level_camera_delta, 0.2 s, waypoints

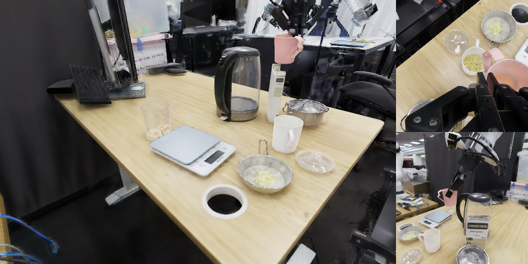R 252 71 597, -5 86 -51, -100 -3 3, 9. Camera 344, -1 49 87, 100 3 0

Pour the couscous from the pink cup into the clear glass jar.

R587615481492503504491
